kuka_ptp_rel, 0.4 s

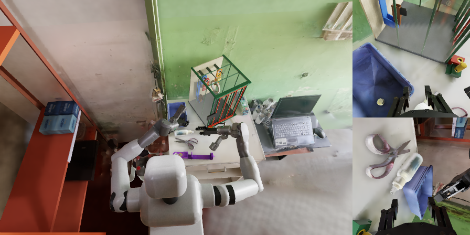R joints 18 48 -7 -93 -19 -61 56, 446 -195 102, 29 80 -53, 13 51 85, 53. L joints -59 15 58 -93 -91 52 41, 523 -108 124, 55 -55 -63, -65 -76 10, 29. Camera -133 -25 1241, 52 -1 -85, -5 -100 -1

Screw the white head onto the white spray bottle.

R: PTP_REL {A1 3.54, A2 0.75, A3 -3.78, A4 0.86, A5 -5.04, A6 -4.36, A7 -4.11}
R: GRIP(53.6)
L: PTP_REL {A1 -2.52, A2 0.74, A3 2.68, A4 0.78, A5 -4.80, A6 -1.66, A7 3.09}
L: GRIP(30.0)
